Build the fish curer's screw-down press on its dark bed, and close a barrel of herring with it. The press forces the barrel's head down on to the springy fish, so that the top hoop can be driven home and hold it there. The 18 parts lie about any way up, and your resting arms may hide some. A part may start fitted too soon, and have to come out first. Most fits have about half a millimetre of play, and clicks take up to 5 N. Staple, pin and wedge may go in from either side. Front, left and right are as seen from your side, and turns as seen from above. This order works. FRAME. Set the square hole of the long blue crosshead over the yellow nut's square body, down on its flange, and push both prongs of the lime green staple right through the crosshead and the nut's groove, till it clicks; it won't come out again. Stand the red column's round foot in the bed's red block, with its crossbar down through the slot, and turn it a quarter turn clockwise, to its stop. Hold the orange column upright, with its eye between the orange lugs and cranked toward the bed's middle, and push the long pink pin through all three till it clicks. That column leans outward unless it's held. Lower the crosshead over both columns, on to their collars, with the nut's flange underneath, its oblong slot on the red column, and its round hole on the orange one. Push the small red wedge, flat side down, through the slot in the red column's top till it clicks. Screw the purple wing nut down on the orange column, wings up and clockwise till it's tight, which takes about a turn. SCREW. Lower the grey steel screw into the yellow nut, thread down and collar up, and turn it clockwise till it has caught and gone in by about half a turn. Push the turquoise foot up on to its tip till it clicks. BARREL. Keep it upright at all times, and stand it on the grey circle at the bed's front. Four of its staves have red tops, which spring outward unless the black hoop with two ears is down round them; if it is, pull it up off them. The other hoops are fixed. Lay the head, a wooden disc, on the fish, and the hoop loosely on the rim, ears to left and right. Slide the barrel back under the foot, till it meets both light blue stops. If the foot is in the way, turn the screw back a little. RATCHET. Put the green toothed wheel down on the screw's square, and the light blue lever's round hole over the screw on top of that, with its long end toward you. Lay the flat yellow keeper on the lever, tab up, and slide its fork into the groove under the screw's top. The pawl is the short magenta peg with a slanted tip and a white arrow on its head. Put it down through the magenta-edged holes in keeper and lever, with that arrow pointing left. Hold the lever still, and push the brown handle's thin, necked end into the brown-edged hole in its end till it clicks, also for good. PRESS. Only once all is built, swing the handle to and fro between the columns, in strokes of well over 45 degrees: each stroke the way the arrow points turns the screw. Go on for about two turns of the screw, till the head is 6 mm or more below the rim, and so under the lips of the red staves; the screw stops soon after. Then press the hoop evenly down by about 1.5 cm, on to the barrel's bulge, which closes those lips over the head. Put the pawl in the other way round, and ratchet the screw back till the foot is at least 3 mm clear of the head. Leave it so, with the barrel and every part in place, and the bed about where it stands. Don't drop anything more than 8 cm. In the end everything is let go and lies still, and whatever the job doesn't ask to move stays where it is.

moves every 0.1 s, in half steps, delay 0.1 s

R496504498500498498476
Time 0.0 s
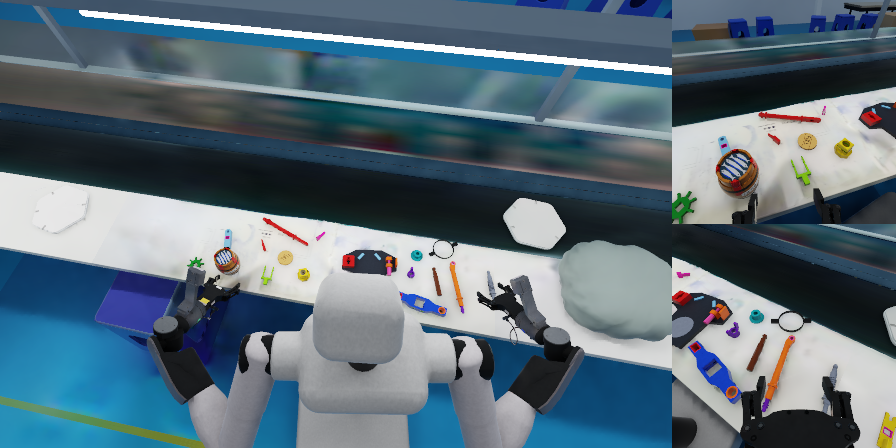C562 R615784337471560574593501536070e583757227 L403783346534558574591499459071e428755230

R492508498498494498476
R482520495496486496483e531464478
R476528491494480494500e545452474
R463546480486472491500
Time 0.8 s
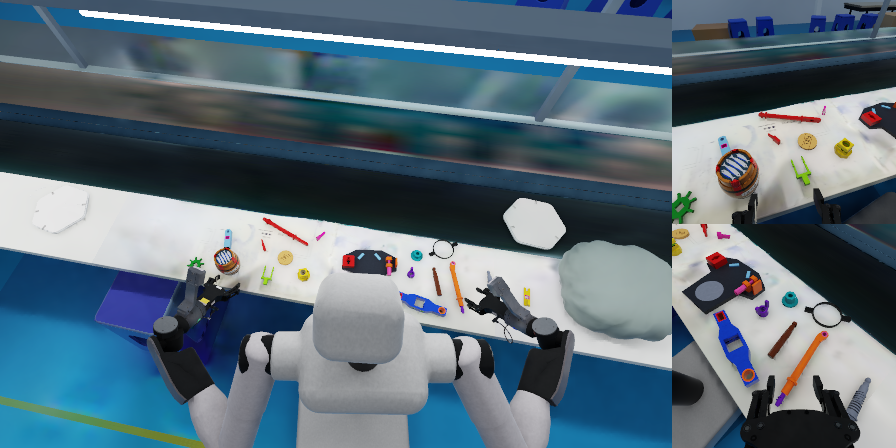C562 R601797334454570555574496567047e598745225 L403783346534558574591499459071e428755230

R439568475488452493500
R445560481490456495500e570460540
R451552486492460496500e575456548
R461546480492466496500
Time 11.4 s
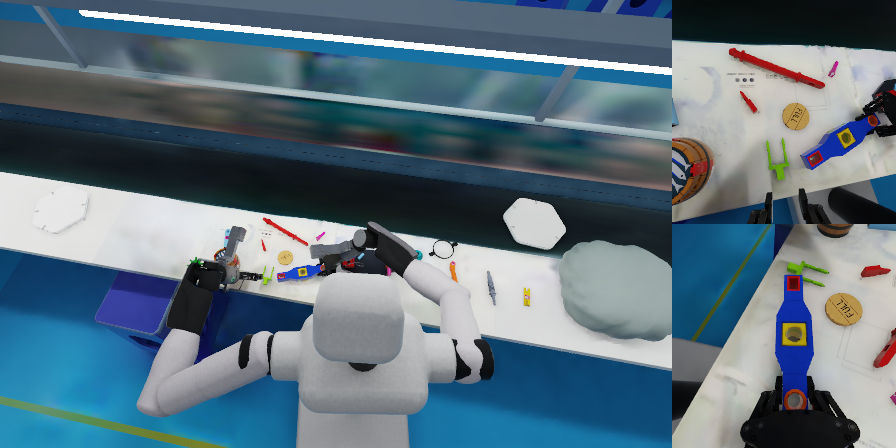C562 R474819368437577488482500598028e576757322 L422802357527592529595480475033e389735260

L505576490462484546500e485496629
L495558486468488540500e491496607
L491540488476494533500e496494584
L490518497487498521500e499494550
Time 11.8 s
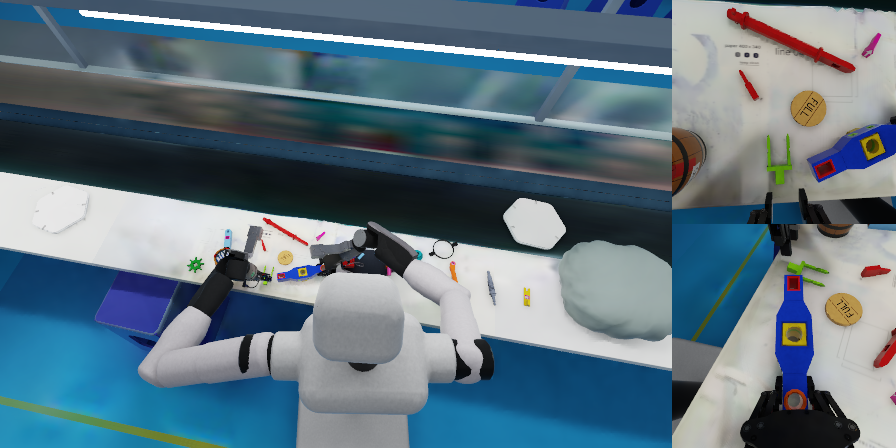C562 R474819368437577488482500598028e576757322 L424814356504599512599497485033e386734276

L496502506
L496498504
hold
hold
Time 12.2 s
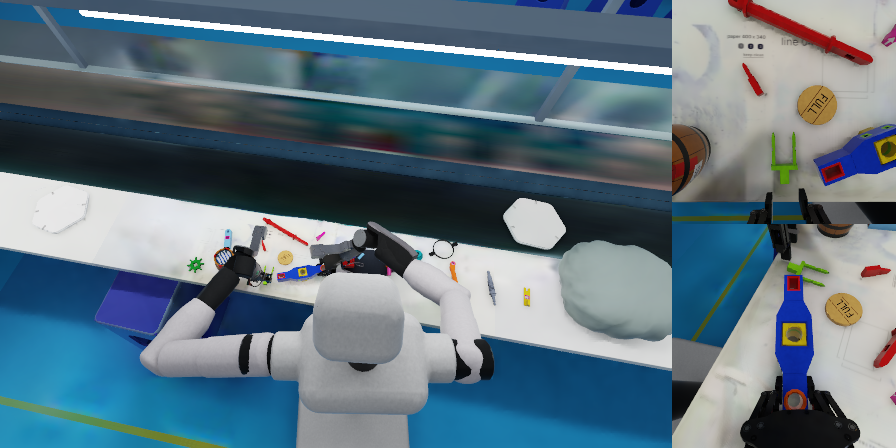C562 R474819368437577488482500598028e576757322 L424814356502599511599500485033e386734281

L498506500
L500512500
L502526502e498494508
L504536502e499494512
L498534502
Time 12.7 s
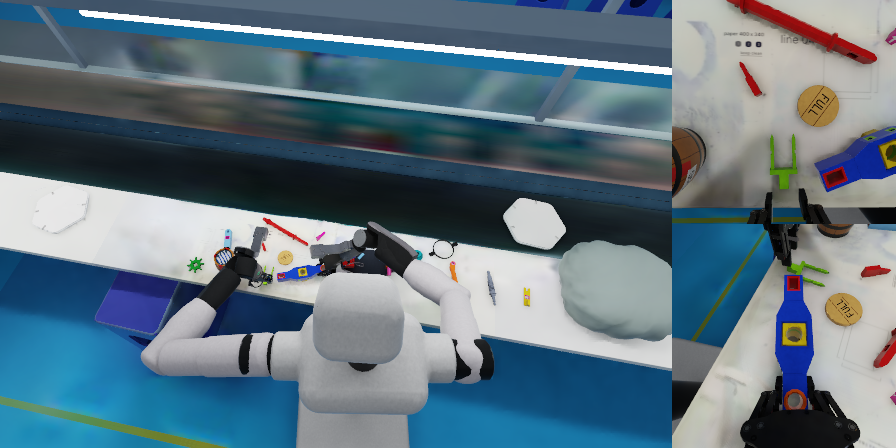C562 R474819368437577488482500598028e576757322 L424818357502599511599500485033e386735281

L500530502
L502524502
L502520502e497488512
L502510502e493482512
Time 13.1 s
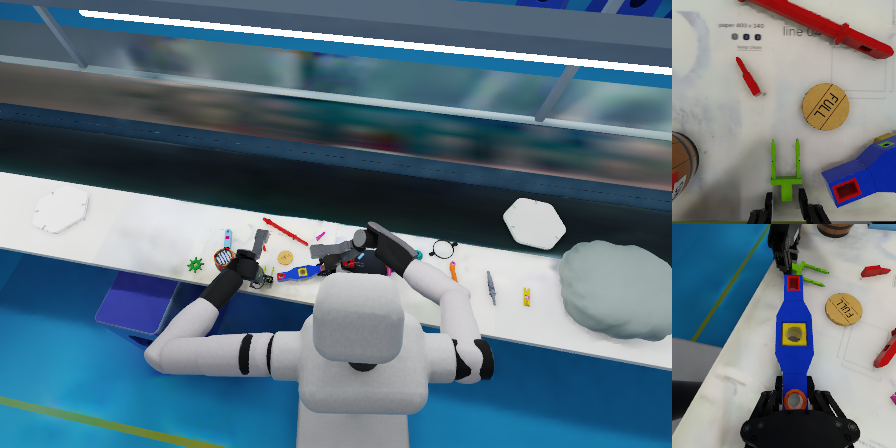C562 R474819368437577488482500598028e576757322 L425824357502599511599499486033e387736283

L496502502
L500498502500500498467
L500500498500500498467
L498500500500500500480
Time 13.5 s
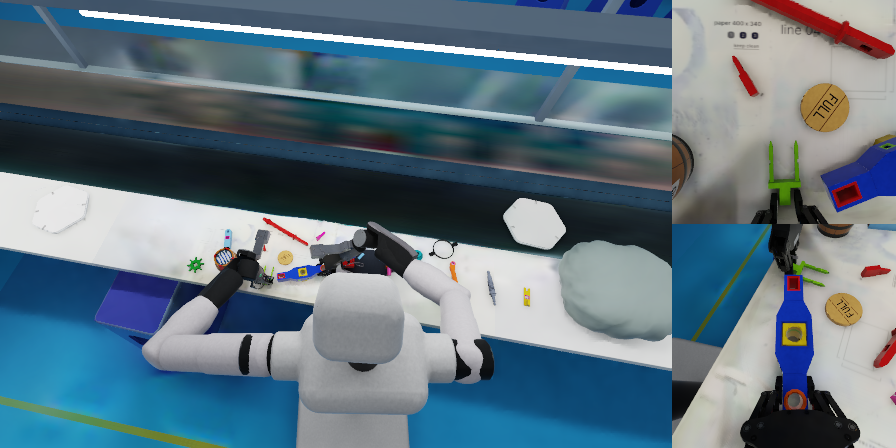C562 R474819368437577488482500598028e576757322 L424824358502599511599499485017e386734284

L498500500500500500488
L500500500500502500488
L500500500500502500488
hold
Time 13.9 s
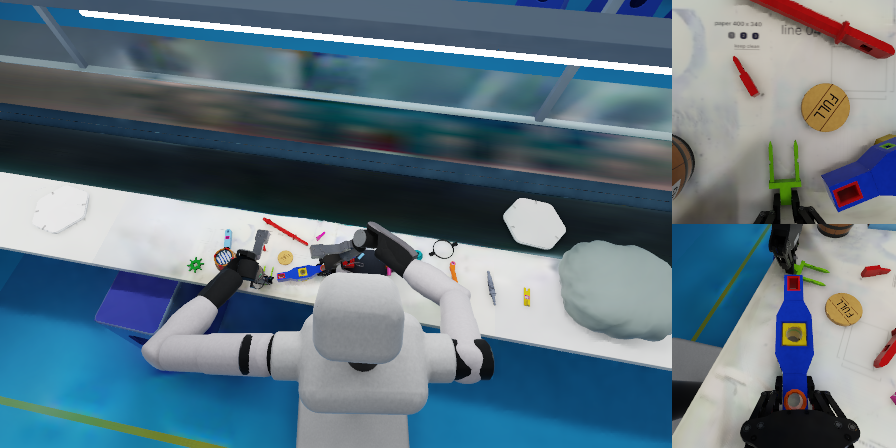C562 R474819368437577488482500598028e576757322 L424824358502599511599500485013e386734284

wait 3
L500492500
L500484500
L502462502
L502446502e484458505
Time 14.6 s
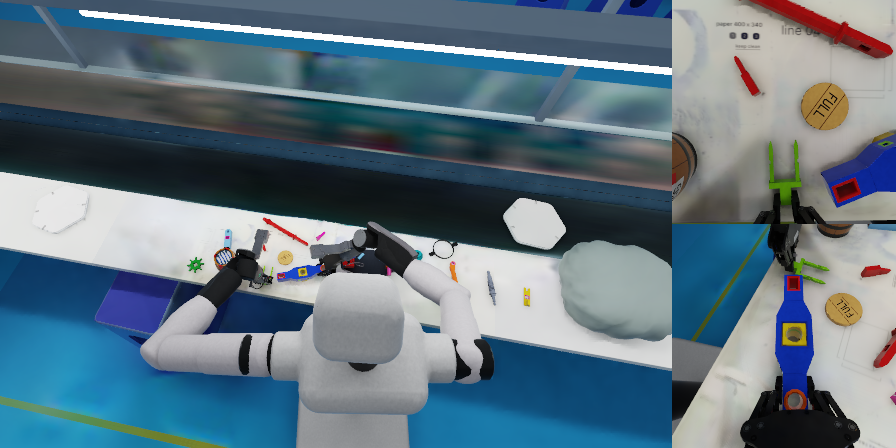C562 R474819368437577488482500598028e576757322 L424822357502599510599499485013e386732284

L508424500504496500490e480444505
L512410497504492502490
L545420482504486502490
L574436468506482502490
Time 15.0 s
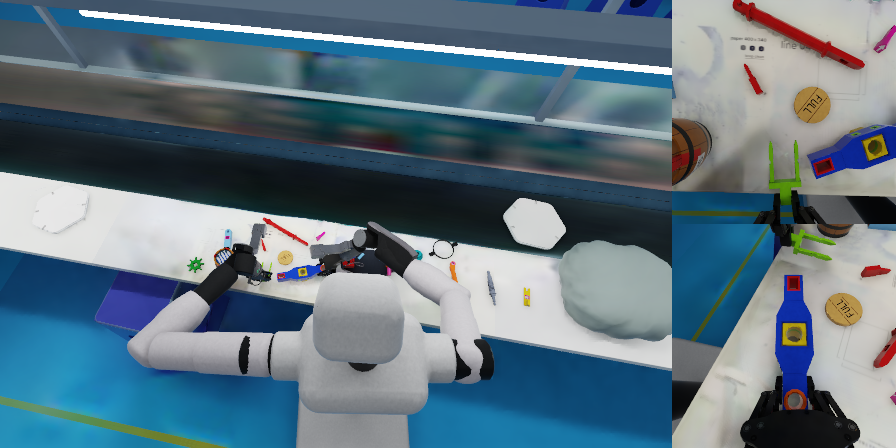C562 R474819368437577488482500598028e576757322 L427808356501599511600500491013e383724285

L604466449504482500490
L615488444504482500490
L623500440504482496490e517514565
L621498442504484498490
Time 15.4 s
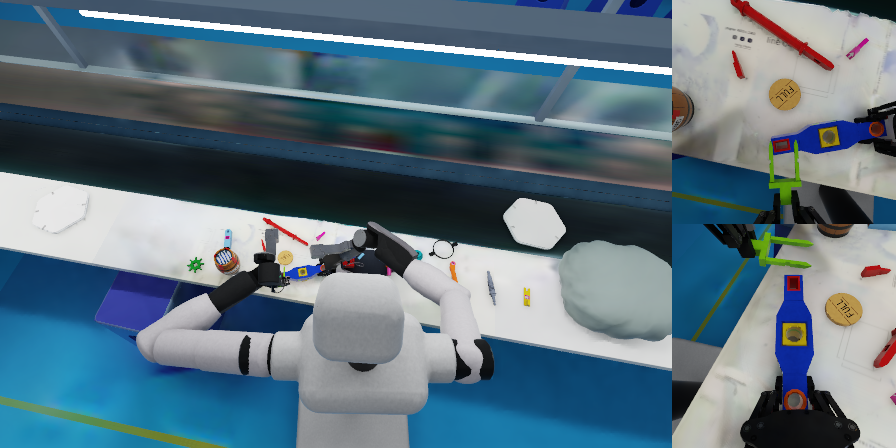C562 R474819368437577488482500598028e576757322 L445802346498599514600501507013e385728290

L600528453506486500490
L592560455506484502490e550518608
L560580469500492502490e546530574
L526580497
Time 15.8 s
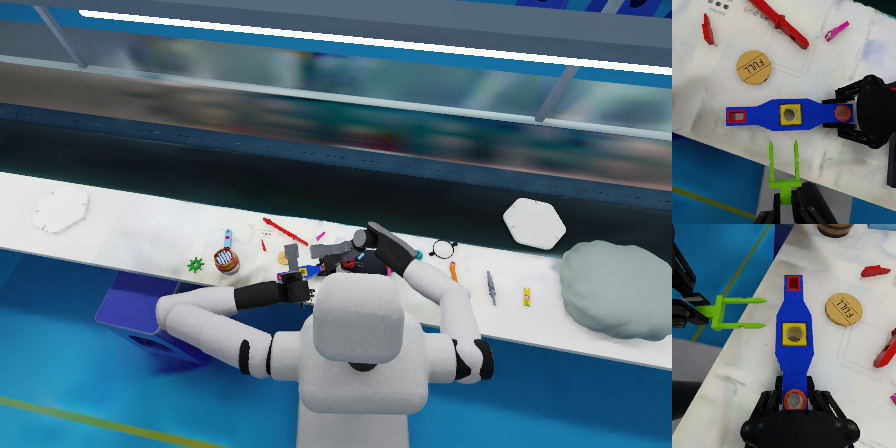C562 R474819368437577488482500598028e576757322 L463810338498599517598499518013e391729306

L505552512
L501526510
L500508508
hold
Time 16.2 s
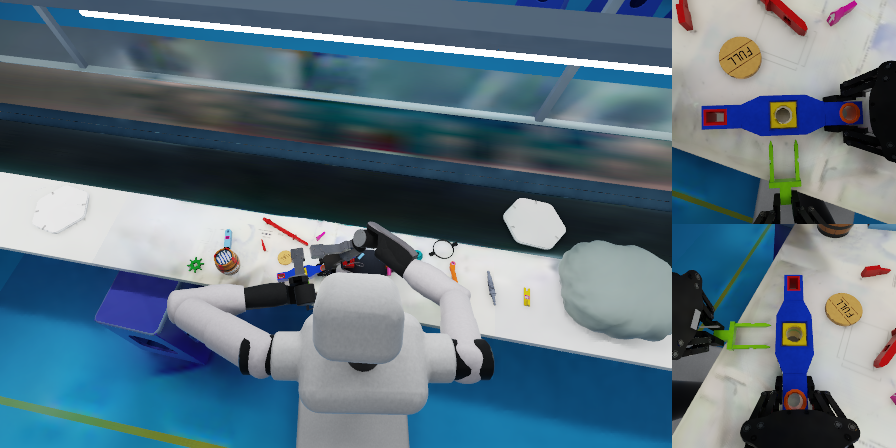C562 R474819368437577488482500598028e576757322 L465819339497599516598500518013e394732310

hold
hold
L502498504
L500498506
L499496510
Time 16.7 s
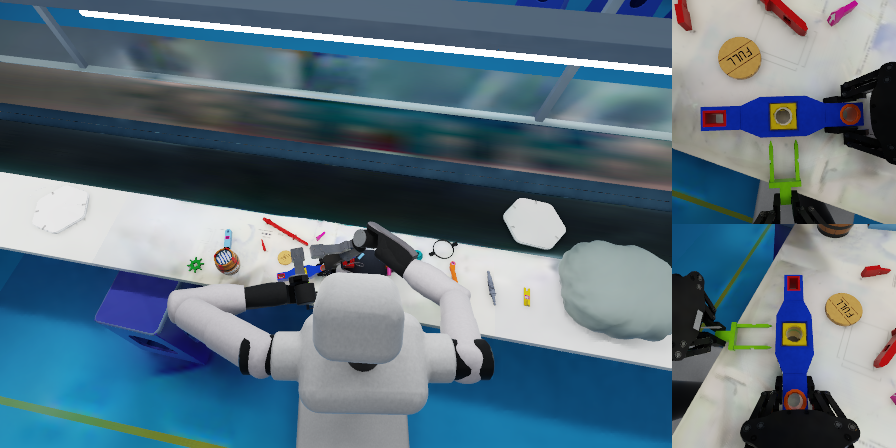C562 R474819368437577488482500598028e576757322 L465819340497599516598500518013e394732310

L498498506
L498498506e501484514
L498500508e501482516
L497498512
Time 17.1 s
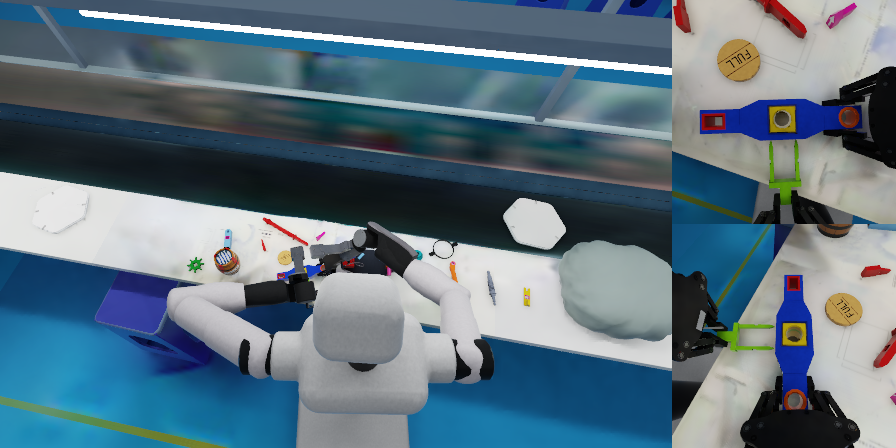C562 R474819368437577488482500598028e576757322 L465819341497599516598500518013e394731311

L499500510
L498500506
L498500508
L498500508
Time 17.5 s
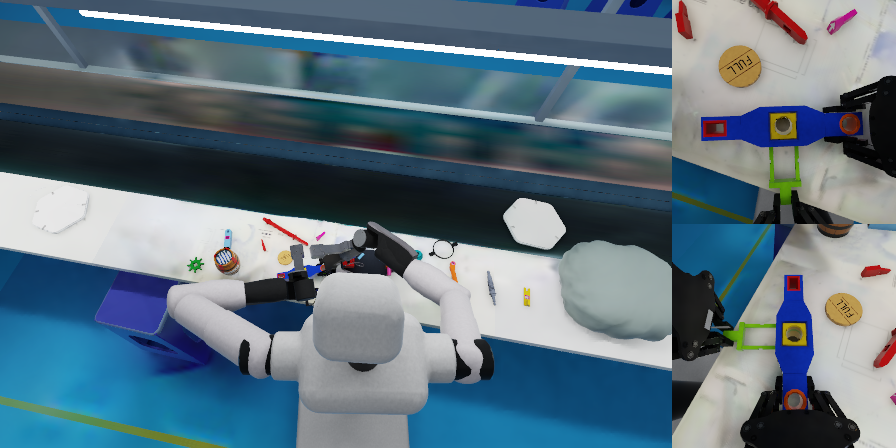C562 R474819368437577488482500598028e576757322 L464819343497599516598500518013e395729313

L499500510e501486512
L498500508e503484514
L497498510
L499498510
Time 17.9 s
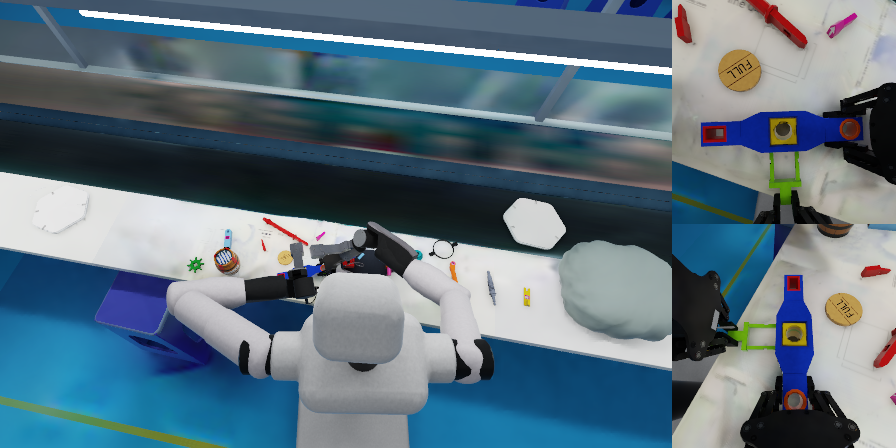C562 R474819368437577488482500598028e576757322 L464819344497599516598500518013e395728314

L499500510
L499500510
L499498510
L499498510
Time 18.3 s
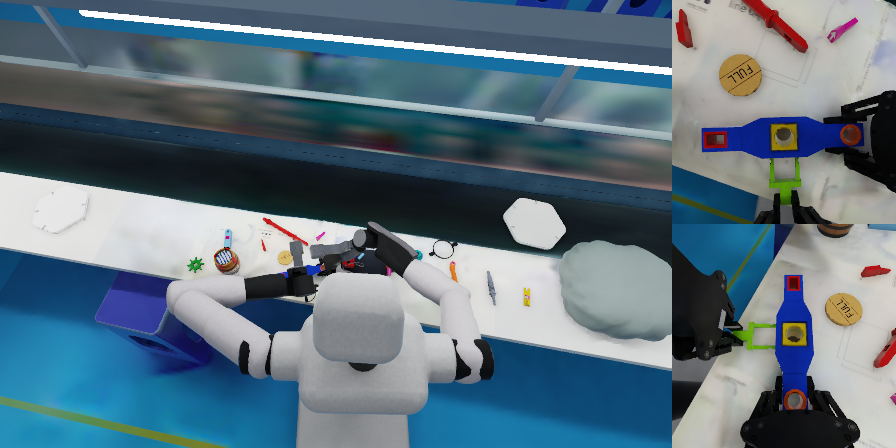C562 R474819368437577488482500598028e576757322 L464819346497599516598500518013e395727315

L499498512
L499498512
L499498512
L499498512e503488510
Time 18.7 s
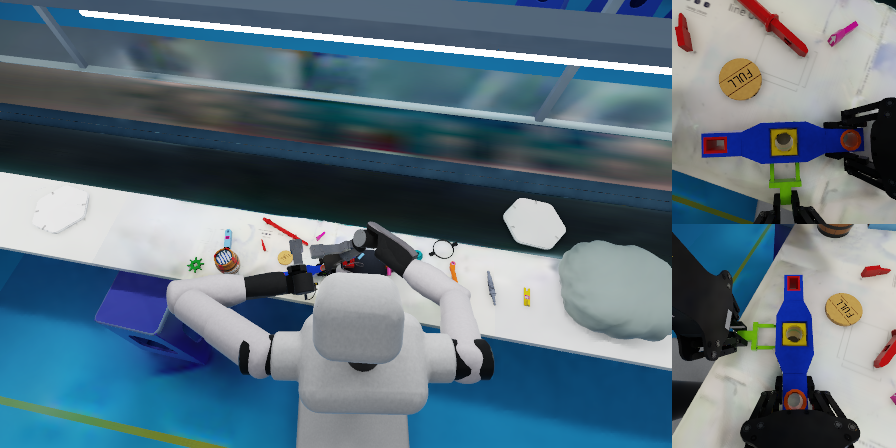C562 R474819368437577488482500598028e576757322 L463818347497599516598500518013e395727315

L499498512e503486510
L497498514
L497498512
L497498512
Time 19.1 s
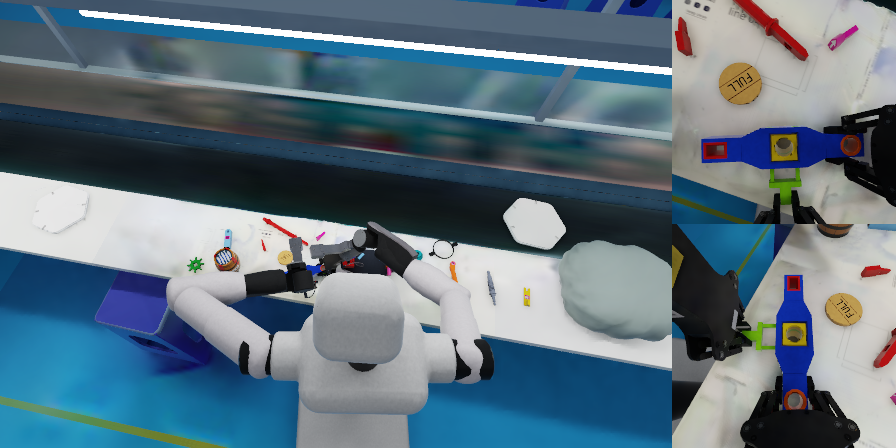C562 R474819368437577488482500598028e576757322 L463818349497599516598500518014e395725316

L499498512
L497498514
L497498514
L497500512
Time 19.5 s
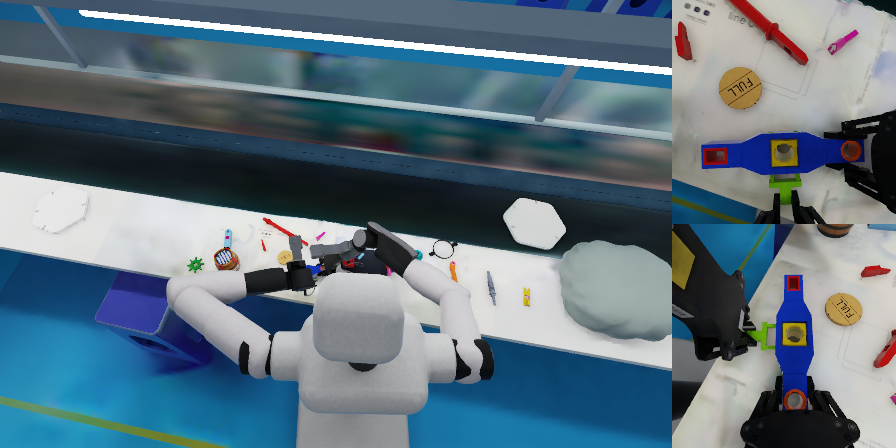C562 R474819368437577488482500598028e576757322 L463818351497599516598500518014e396725317

L499500512500500500490
L499500512
L499498512
L497496510504500500490
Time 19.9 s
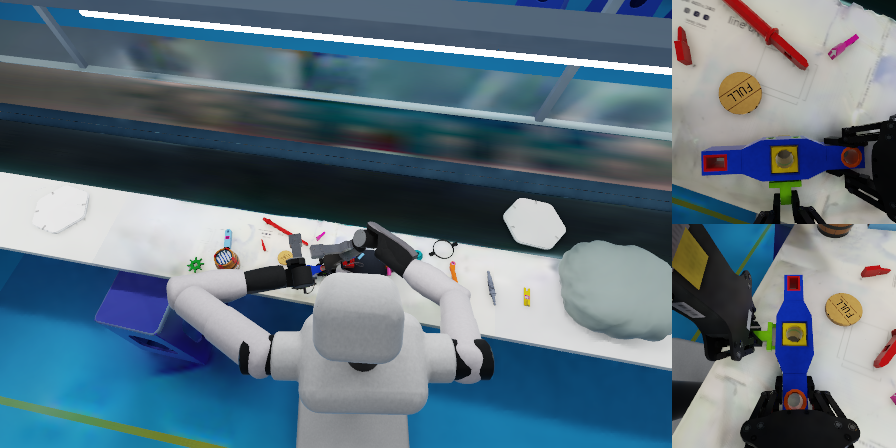C562 R474819368437577488482500598028e576757322 L462818352497599515598500518014e396725317

L496496508
L497498510
L499500512498500500490
L499502514
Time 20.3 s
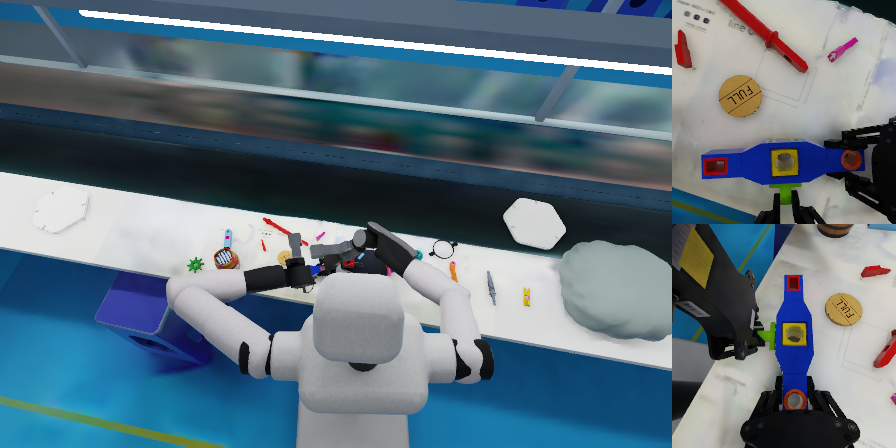C562 R474819368437577488482500598028e576757322 L462819353498599516598500518014e396725317

L499500514502498502490
L500500500500500500490
L500500500
hold
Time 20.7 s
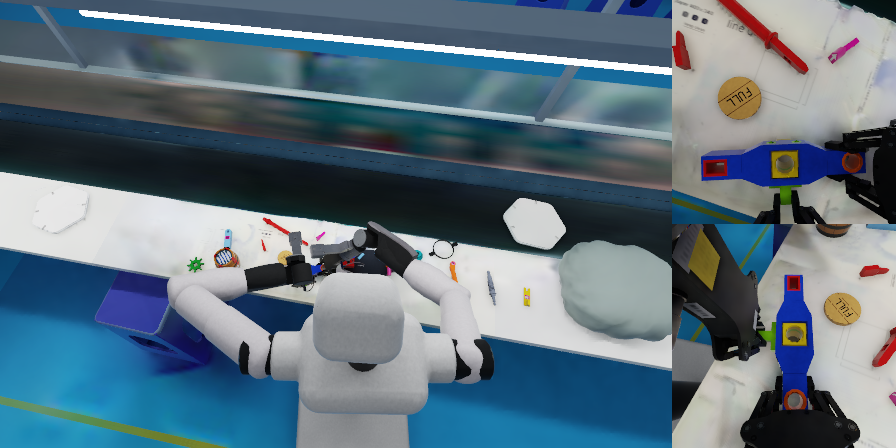C562 R474819368437577489482500598028e576757322 L462819354497599515598500517013e396725317

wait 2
R500496498 L500498500
R500494500 L498498500
R500494500500500500519 L498498500500500500519
R500494500500500500519 L498498500500500502519
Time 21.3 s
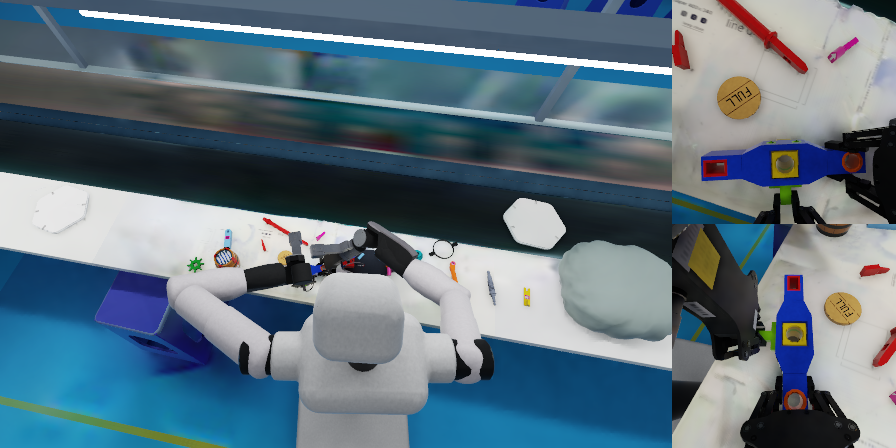C562 R475819368437577489482500598028e576757322 L462819354498599514598500517014e396725317

R500494500500500502517 L498498500500500502516
R496490502500498502505
R494488502
R492488504
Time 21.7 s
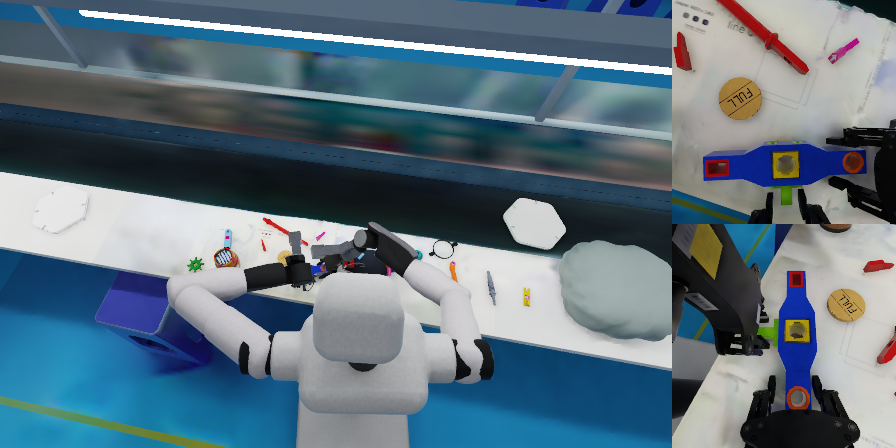C562 R475820367438577488482501598045e576757322 L462818354497599515598500517031e396725317

R494490504
R496494502
R498496502
hold
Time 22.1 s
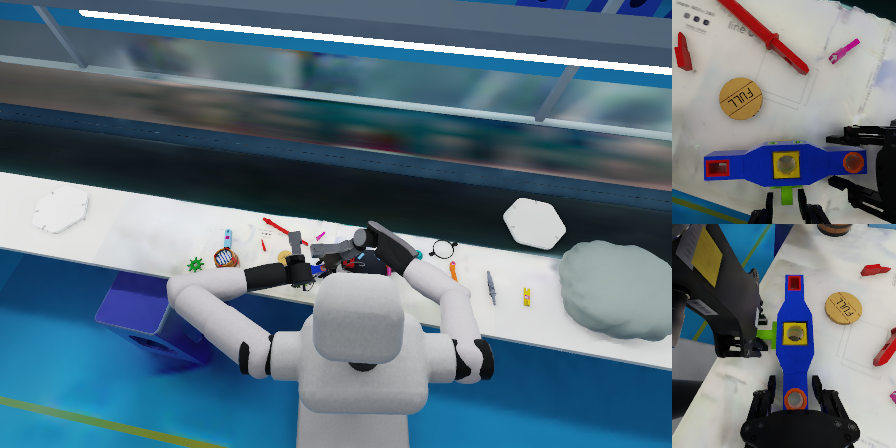C562 R475819368437577488482500598045e576757322 L462818354497599515598501517031e396725317

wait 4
R506492500 L502492498
R512486501 L502484496
R532464506 L504458494505502486500
R549446510502502500500 L502434492511502473500
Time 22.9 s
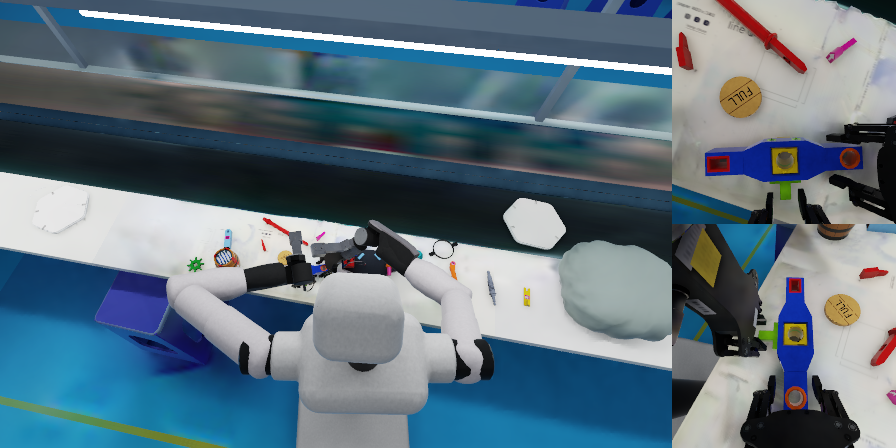C562 R476816367437577487481501598045e578756322 L463816353499599515599499517031e395724317

R577430508504514504500 L491446510513486489500
R596424499506522508500 L484470531517470511500
R612428490507528510500 L483488559519464519500
R613428484507528510500 L482496577521464521500
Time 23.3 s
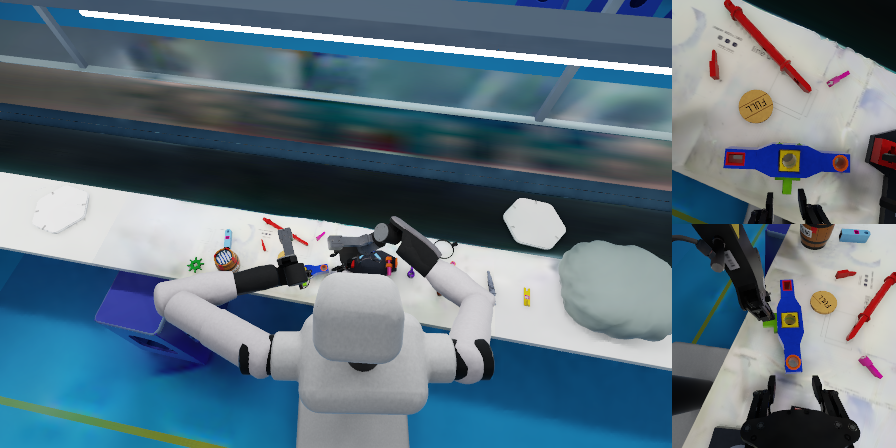C562 R493799368432573499494496600045e596753313 L460807358495596527594496532031e394721315

R617434482505530510500 L471500598523464523500
R619438484505530510500 L469500604523464523500
R625450484505532512500 L465500606525464525500
R629456481507532512500 L462494614527466527500
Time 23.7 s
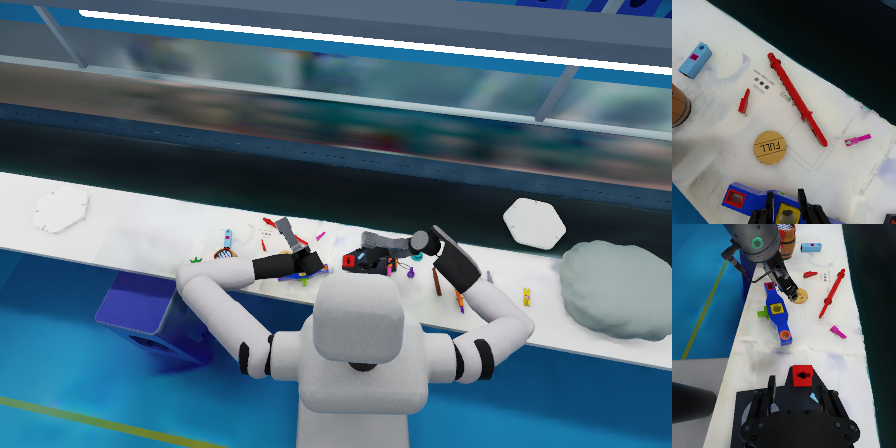C562 R513786367427567514513493599045e614748297 L454807375475590536584502554031e403722326

R635472479505532512500 L462492616525466527500
R637482477503532512500e563402371 L460494612525464527500
R641502475503532514500e550386379 L465502602525466525500
R641510471501532516500 L469514592523470521500
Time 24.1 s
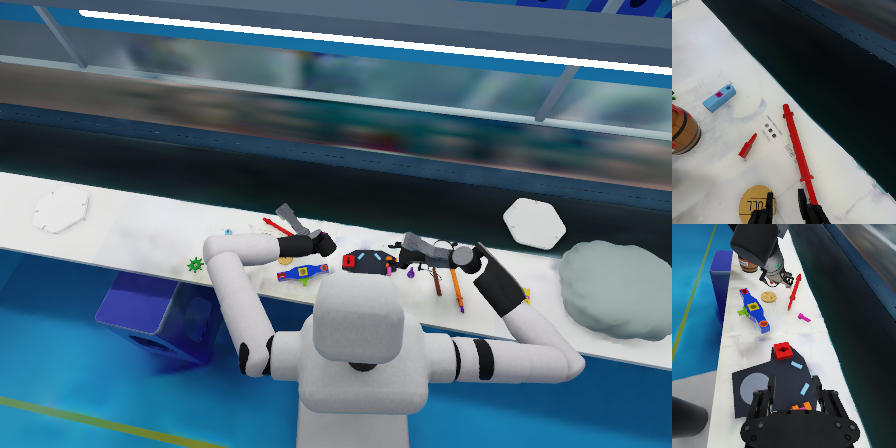C562 R537777365425557534535490593045e627735273 L447807396450576541567504574031e421716341

R653524468501534520500e487476360 L477534563519478515500
R673532469503540524500e458516350 L484550539515484511500
R679546469501542526500e447532363 L491544518508492508500
R663556470499538522500 L495530510504496506500e518544491
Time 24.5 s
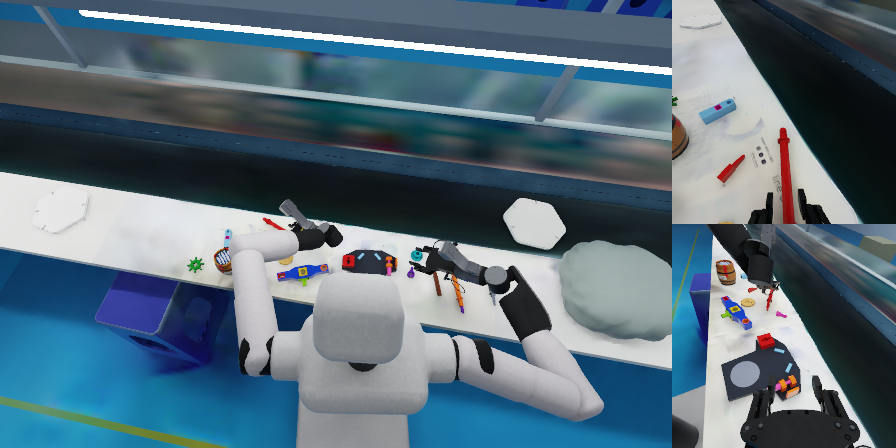C562 R561777362425544550553493585045e626731254 L443813408437565542556500583031e435723344

R609542480499526516500 L496514506e504530492
R580530490501520512500 L498512496
R552518493500512508500
R534514494500508506500
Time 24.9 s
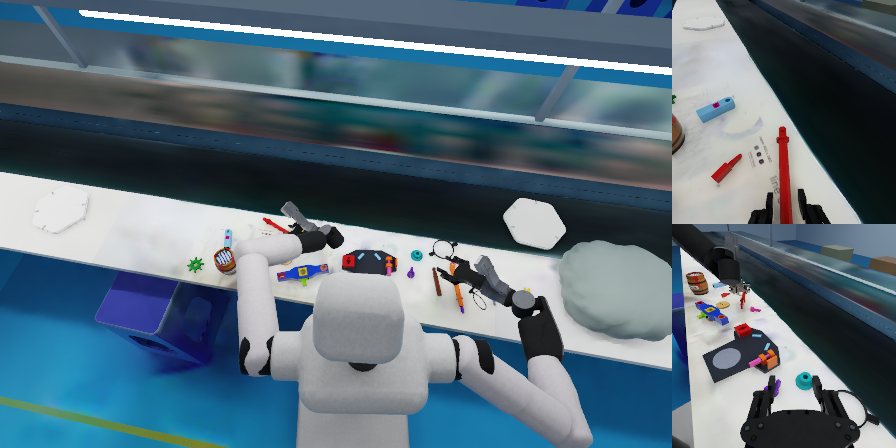C562 R583784359431535564568499574045e620735242 L443816409435564542555500584031e437728343

R516508497
R506506498
hold
hold
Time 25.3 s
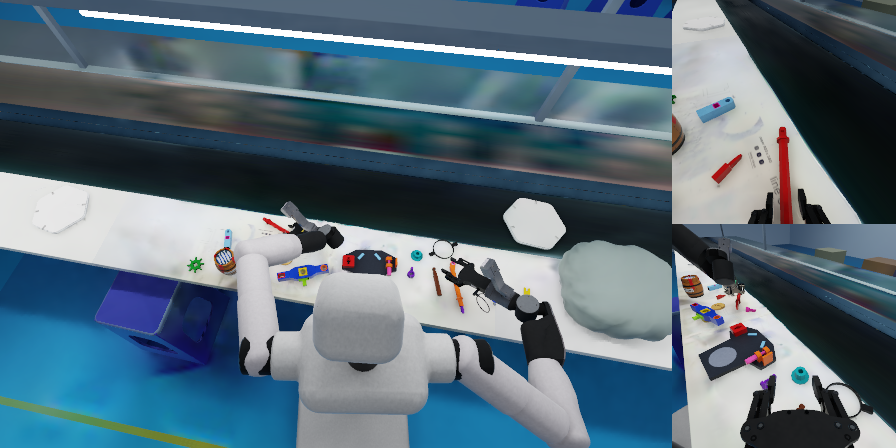C562 R585785358432533565569500573045e619736241 L443816409435564542555500584031e437728343

hold
L496504502
L492508504
L485518511
L477524513
L477526511
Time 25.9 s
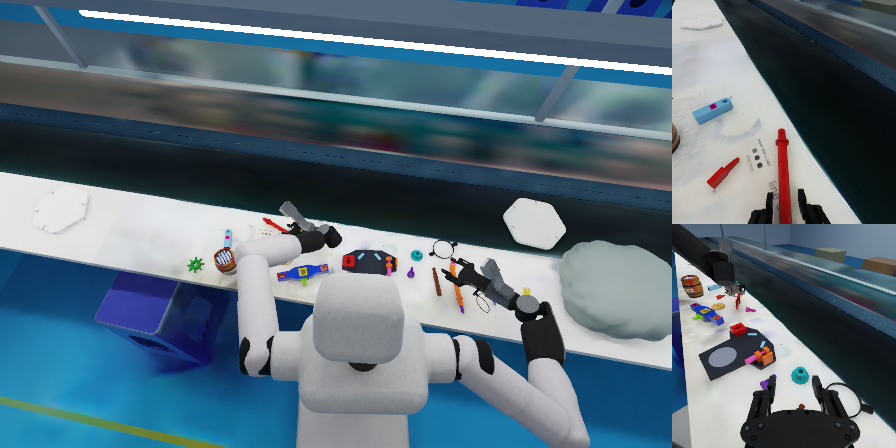C562 R585785358432533565569500573045e619736241 L440818411435563542555500584031e437730343

L479524511e495528486
L484518509e495526488
L486516503
L494508502
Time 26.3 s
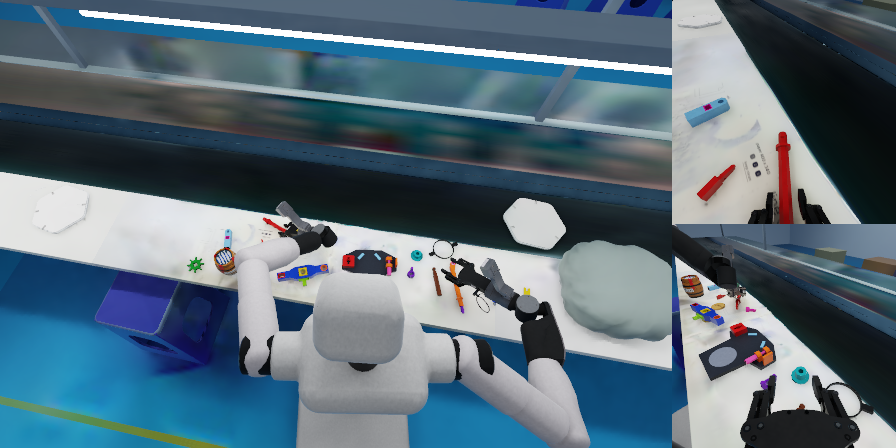C562 R585785358432533565569500573045e619736241 L437822413435564542555500584031e437734341

hold
L502500500502500498469
L502500500502500498469
L502500500500500500481
